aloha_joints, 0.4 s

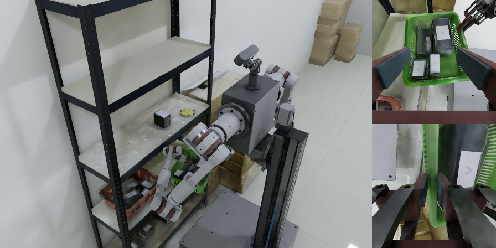R joints 103 -62 -146 -105 7 68 -44, 280 -193 -337, 44 11 -89, 87 21 46, 14. L joints 59 70 -25 -100 -51 54 22, 374 14 -193, 10 -68 -73, -99 -13 -1, 69. Camera -543 1270 1145, 48 -67 -56, -81 -59 0
[1.038, 1.222, -0.430, -1.745, -0.883, 0.937, 0.387, 0.89, 1.798, -1.080, -2.547, -1.824, 0.126, 1.193, -0.767, 0.18]

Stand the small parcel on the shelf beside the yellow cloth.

[1.088, 1.212, -0.455, -1.445, -1.175, 0.646, 0.766, 0.87, 1.798, -1.080, -2.547, -1.824, 0.126, 1.193, -0.767, 0.00]
